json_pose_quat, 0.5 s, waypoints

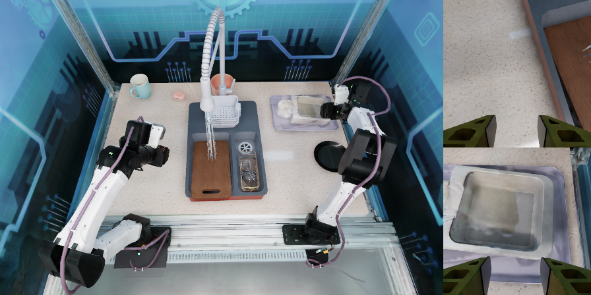R 479 -444 131, 66 3 -75, 3 -100 -1, 40. L 248 231 206, 54 -15 -83, -26 -97 0, 34. Camera -166 13 940, 50 0 -86, -1 -100 -1
{"right": {"position": [0.479, -0.444, 0.131], "rotation": [0.011, -0.934, -0.012, -0.356], "gripper": 0.040}, "left": {"position": [0.248, 0.231, 0.206], "rotation": [0.039, 0.947, -0.125, 0.292], "gripper": 0.034}}

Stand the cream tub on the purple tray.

{"right": {"position": [0.438, -0.427, 0.171], "rotation": [0.006, -0.927, 0.006, -0.376]}, "left": {"rotation": [0.039, 0.947, -0.125, 0.293]}}
